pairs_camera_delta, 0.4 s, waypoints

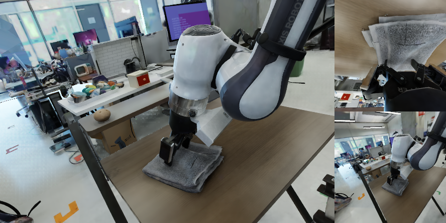R 29 125 562, -10 81 58, -60 42 -68, 83. Camera 357, -20 -89 -40

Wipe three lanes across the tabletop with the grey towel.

position x=+24 y=+59 z=-91 rotation rx=+0.3 ry=+20.1 rz=+4.0 grip=-1
